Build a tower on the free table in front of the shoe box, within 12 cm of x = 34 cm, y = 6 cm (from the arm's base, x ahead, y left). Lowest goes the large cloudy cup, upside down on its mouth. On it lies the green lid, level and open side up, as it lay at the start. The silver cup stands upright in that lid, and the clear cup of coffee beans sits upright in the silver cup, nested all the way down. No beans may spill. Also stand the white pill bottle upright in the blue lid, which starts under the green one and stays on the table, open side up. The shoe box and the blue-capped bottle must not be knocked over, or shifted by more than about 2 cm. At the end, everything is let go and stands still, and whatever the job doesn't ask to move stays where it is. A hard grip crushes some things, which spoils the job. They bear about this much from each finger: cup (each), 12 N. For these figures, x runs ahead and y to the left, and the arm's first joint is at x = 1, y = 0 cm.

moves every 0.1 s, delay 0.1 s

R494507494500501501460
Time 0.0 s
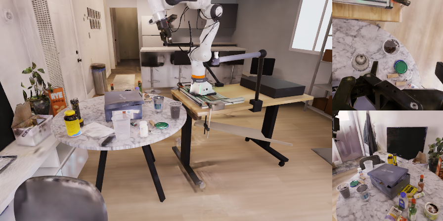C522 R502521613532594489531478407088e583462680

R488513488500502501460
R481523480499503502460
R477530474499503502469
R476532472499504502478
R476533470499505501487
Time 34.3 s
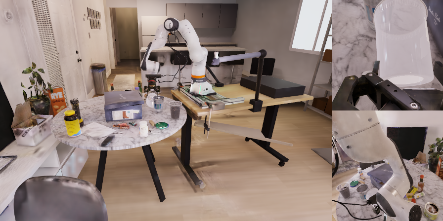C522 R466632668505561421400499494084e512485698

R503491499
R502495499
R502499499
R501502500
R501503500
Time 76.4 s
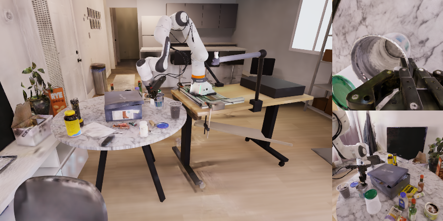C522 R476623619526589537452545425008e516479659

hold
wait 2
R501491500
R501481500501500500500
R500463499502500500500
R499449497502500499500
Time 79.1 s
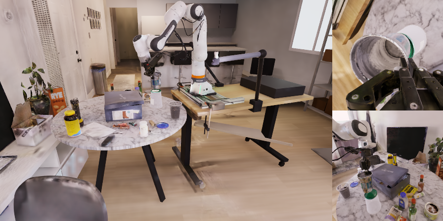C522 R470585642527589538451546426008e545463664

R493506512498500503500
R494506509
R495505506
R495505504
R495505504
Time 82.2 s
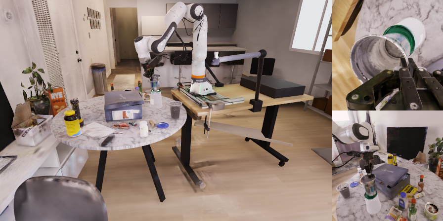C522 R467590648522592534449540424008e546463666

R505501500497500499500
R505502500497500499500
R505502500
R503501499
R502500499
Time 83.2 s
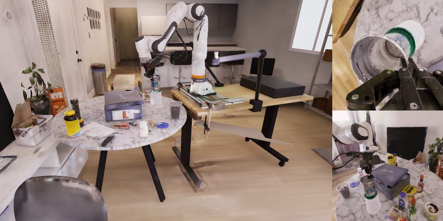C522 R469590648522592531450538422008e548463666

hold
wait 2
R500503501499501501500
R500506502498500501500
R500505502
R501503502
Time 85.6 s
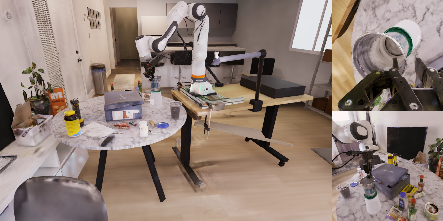C522 R468587646521594528448535422033e550462666

R516476457504510496500
R523491456505513496500
R525502457505515495500
R524508457505517494500
R523511457505517494500
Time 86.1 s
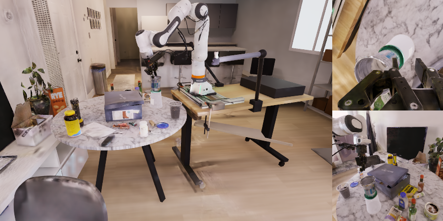C522 R475580631526593528441538429033e552462664

R521516458505518493500
R520519458505518493500
R520522459505518493500
R519525460506517493500
R518529461506517493500
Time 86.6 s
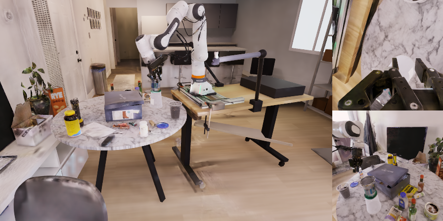C522 R484586617536590525431543442033e544464661

R517531462506517494500
R516533461505517494500
R515535461504517495500
R515536460504517495500
R514534462504516495500
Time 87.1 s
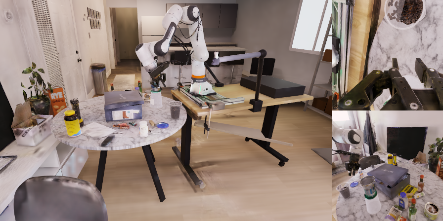C522 R492597606545586522425550457033e533469658

R512531465504515496500
R509527469504513496500
R507523474504511497500
R505519477504510497500
R503516481503509498500
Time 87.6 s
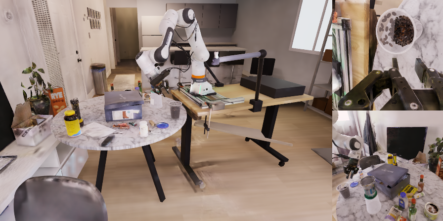C522 R498606596552584517422554469033e525474655

R502513483503508498500
R501512485503507499500
R501511486503506499500
R501511487503506499500
R501511487503506499500
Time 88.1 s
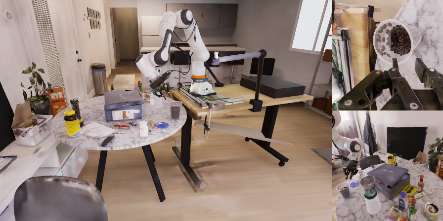C522 R499610592554583515421556474033e522476654

R500510489502505499500
R498508491502504499500
R497507493502504499500
R497505494502503499500
R497505494502503499500
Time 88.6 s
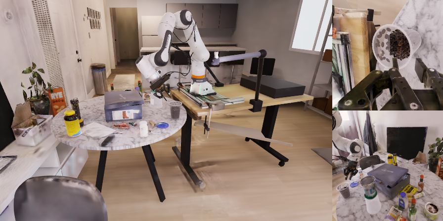C522 R500611591555583514421556476033e521477653

R497505494502503499500
R498505495502503499500
R499503496
R500501498
hold
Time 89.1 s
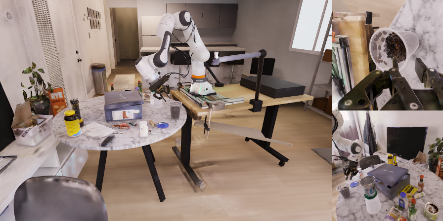C522 R499613589555582514421557479033e519479652

R501498502
R501497503
R501497503
R501497503
R501498502
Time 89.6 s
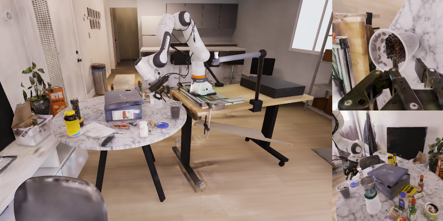C522 R499613589556582514421558480033e518479652

R500498502
R500498502
R500498501
R502506502
R505514503
R507520504
R509525504
R508526502
R506525501
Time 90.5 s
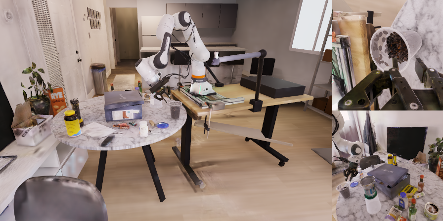C522 R501615590557581515421559481033e518480651

R505522500
R504520500
R503519500
R503519500
R503519500
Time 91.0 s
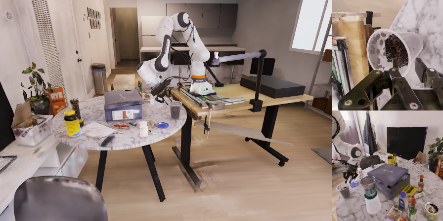C522 R503620591557581514422559481033e516481650

R502517500
R501514500
R500512500
R499510500499498502500
R500509501
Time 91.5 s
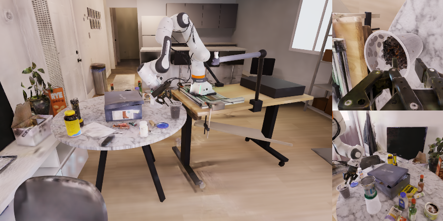C522 R504622591557581514421559481033e516482650

R500506501
R500504501
hold
hold
hold
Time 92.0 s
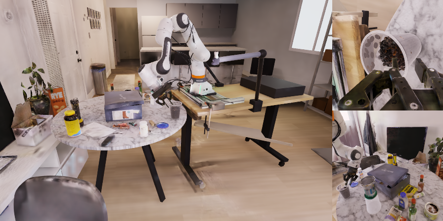C522 R504625591556582515421558479033e515483649

hold
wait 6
R499499500500500500478
R499499500500500500478
R499499500500500500480
R499499500500500500490
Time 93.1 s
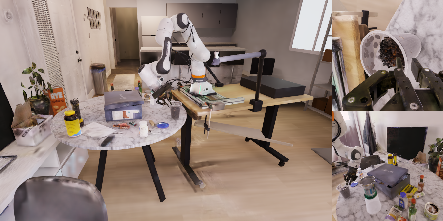C522 R504625591556582515421558479017e515483649

hold
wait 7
R503499501501500498500
R505499502501500496500
R507498502502500495500
R509497502502500494500
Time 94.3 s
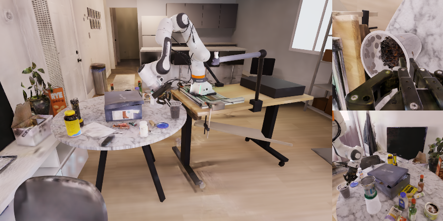C522 R504624591556581515421558480011e515483649

R510495501501500494500
R510494500501501493500
R509491499501501494500
R508487498500501495500
R507489497499502496500
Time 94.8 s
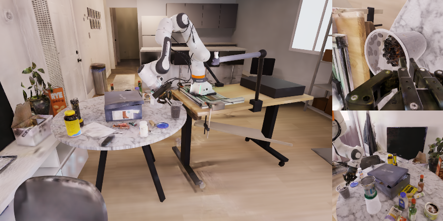C522 R505623593559579518423561480011e515483649

R507491496499502496500
R508492497499502496500
R508494497499502496500
R508494497499502497500
R507494497499502497500
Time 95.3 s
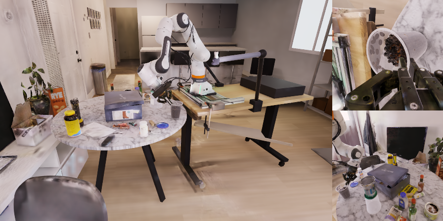C522 R506621592559579517424562480011e515483650

R506495498
R504496499
R503498499
hold
hold
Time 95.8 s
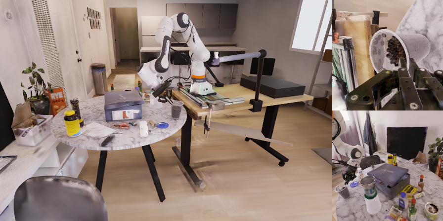C522 R507620592561577516425563481011e516482650

hold
hold
hold
hold
hold
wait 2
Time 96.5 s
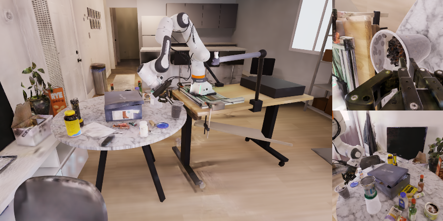C522 R507620592562577516425564481011e516482650

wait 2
R497503500500500502512
R495506500499500504512
R493509500499500505509
R491510500499500506500
R492510501499499506500
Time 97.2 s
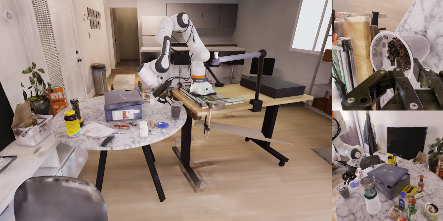C522 R507621591561578515424562481023e516482650

R490510502499499507500
R489511503499499507500
R490509504500498507500
R491507505501498506500
R492506505501498505500
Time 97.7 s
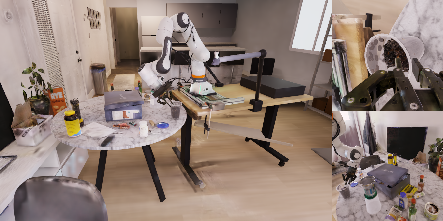C522 R506623591558581513422559480023e516482650

R492505504501499504500
R493505504501499504500
R493504504501499504500
R494504504501499503500
R497502502
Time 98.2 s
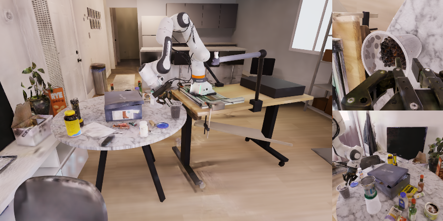C522 R504624592555582513421557479023e516482650

hold
hold
hold
hold
hold
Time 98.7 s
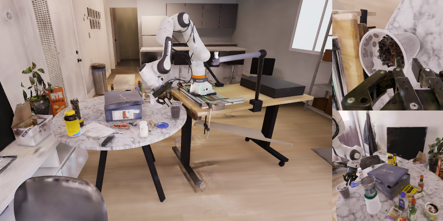C522 R504624592554583514420556478023e517482650

hold
hold
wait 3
R501502499
R501503498
R501503498500500500488
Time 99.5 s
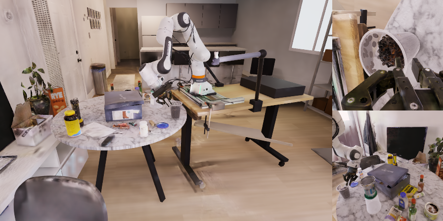C522 R504624592554583514420556479023e517482650

R501503498500500500488
R501503498500500500491
R501503499
R500503499
R500502499
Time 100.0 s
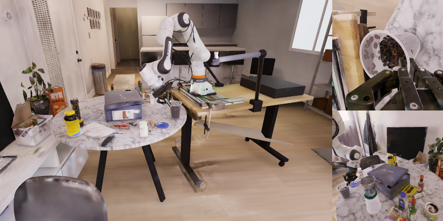C522 R504624592554583514420556479010e517482649

R500502499
R500502499
R500502499
R500502499
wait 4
R500499499500500499500
R501498500501500498500
R502495500501500496500
R504492500501500495500
R505486501501500494500
R505480501501500494500
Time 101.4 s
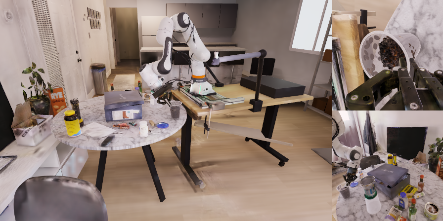C522 R505625592554583514420556479011e516482649

R504481500501500495500
R503482499500500496500
R504484499500501496500
R504485499500501496500
R504486499500501497500
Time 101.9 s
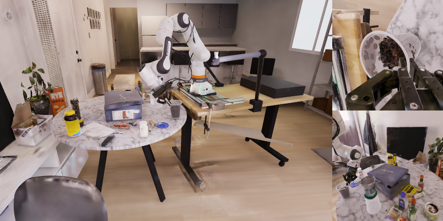C522 R505624592556581516421558480011e516482649

R504486499500501497500
R503487499
R503490499
R502493500
R502497500
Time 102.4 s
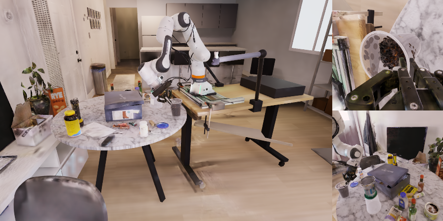C522 R505620592558580516422560481011e517481650

hold
R501502501
R501502502
R501502502
R501502501
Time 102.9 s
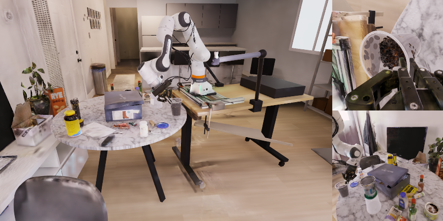C522 R506619592558580515422560481011e518481650

R501502501
hold
hold
R500501499
R499501498
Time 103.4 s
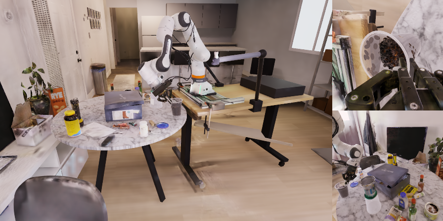C522 R506620592558580516423560480011e518480650

R499501499
R498491499
R498481500
R494465505
R492451512
R488440519500499500500
R486435523
R485434526
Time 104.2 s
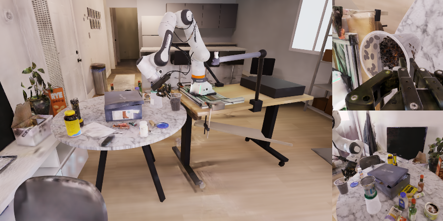C522 R504608594559579514423561480011e524475653

R485435526
R486437526500499501500
R485437525
R484437525
R483437525500499500500
